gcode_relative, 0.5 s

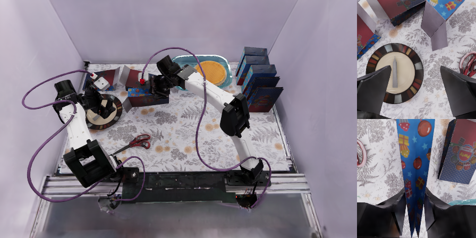R 347 138 174, 10 69 -72, 98 7 21, 27. L 279 351 198, 69 -46 -56, -62 -77 -13, 91. Camera -220 27 942, 49 0 -87, 2 -100 1

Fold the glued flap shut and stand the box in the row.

T1 G91 G1 X0.0 Y0.0 Z0.0 A0.0 B0.0 C0.0 S0.0
T2 G91 G1 X-4.0 Y-11.4 Z11.4 A0.7 B-1.7 C-0.7 S90.8
